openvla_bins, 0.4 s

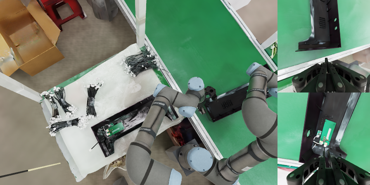R 819 -67 1424, 12 17 98, -64 -74 20, 13. L 370 106 1352, 30 48 83, 31 77 -56, 0. Camera 1421, 0 -23 -97

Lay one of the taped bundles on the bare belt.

76 119 64 128 130 145 42 62 128 73 131 110 97 44
